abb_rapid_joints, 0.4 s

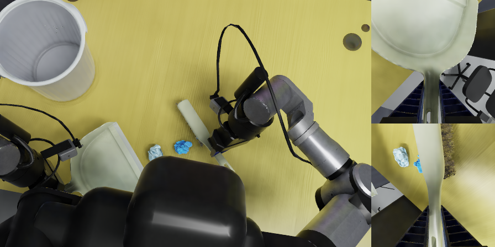R joints -49 -41 46 -98 -85 90 -70, 248 -74 104, -33 36 -87, 48 -73 -48, 22. L joints 33 49 28 -141 87 103 109, 70 280 158, -17 -43 -89, -58 -68 44, 26. Camera 80 -23 1300, 19 4 -98, 19 -98 0
T_ROB_R: MoveAbsJ [-48.8,-41.5,46.3,-97.7,-84.7,90.4,-70.0], vmax, fine, tool0;
T_ROB_R: g_MoveTo 22.0;
T_ROB_L: MoveAbsJ [32.9,48.8,27.6,-140.7,86.8,103.1,109.1], vmax, fine, tool0;
T_ROB_L: g_MoveTo 25.9;

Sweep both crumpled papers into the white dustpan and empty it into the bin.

T_ROB_R: MoveAbsJ [-48.0,-41.5,46.5,-97.2,-84.3,89.9,-70.9], vmax, fine, tool0;
T_ROB_R: g_MoveTo 0.0;
T_ROB_L: MoveAbsJ [33.4,50.7,22.5,-139.0,83.2,98.4,110.2], vmax, fine, tool0;
T_ROB_L: g_MoveTo 0.0;
